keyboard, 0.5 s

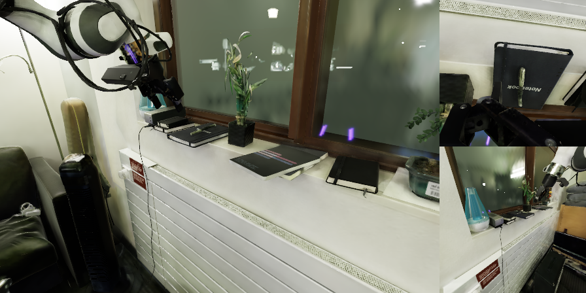R -154 140 712, 26 89 37, -82 0 58, 88. Camera 264, -1 35 94, 100 2 0

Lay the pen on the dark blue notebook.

> x1
